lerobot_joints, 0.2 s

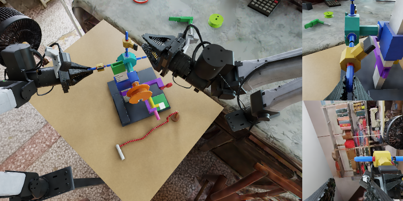R joints 66 75 35 46 30 97, 240 -70 295, 81 58 10, -2 19 -98, 36. L joints -23 91 49 7 60 32, 287 120 175, 3 -96 -28, -100 -3 0, 8. Camera -83 15 709, 36 -10 -93, -32 -95 -2
{"right_j1.pos": 66.0, "right_j2.pos": 75.1, "right_j3.pos": 35.3, "right_j4.pos": 46.5, "right_j5.pos": 29.8, "right_j6.pos": 96.7, "right_grip.pos": 38, "left_j1.pos": -22.5, "left_j2.pos": 91.1, "left_j3.pos": 48.6, "left_j4.pos": 7.0, "left_j5.pos": 60.4, "left_j6.pos": 32.3, "left_grip.pos": 8}

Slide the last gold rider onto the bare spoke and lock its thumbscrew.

{"right_j1.pos": 65.7, "right_j2.pos": 74.3, "right_j3.pos": 37.7, "right_j4.pos": 36.6, "right_j5.pos": 29.0, "right_j6.pos": 90.8, "right_grip.pos": 37, "left_j1.pos": -22.5, "left_j2.pos": 91.1, "left_j3.pos": 48.6, "left_j4.pos": 7.0, "left_j5.pos": 60.4, "left_j6.pos": 32.3, "left_grip.pos": 5}
